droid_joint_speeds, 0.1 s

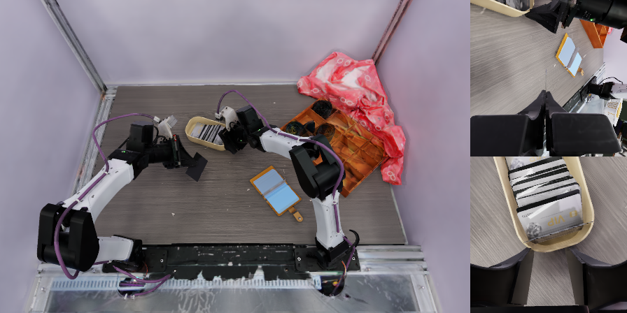R joints 31 120 79 -4 -17 -15, 426 1 38, 43 60 -67, 81 -59 -1, 49. L joints -13 77 49 -18 38 -25, 285 119 148, 39 -73 -56, -24 -67 70, 1. Camera -158 -29 966, 49 1 -87, -1 -100 -2

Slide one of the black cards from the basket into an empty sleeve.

[0.07, 0.40, 0.68, -0.27, 0.03, 0.01, 0.44, 0.00, 0.00, 0.00, 0.00, 0.00, 0.00, 1.00]
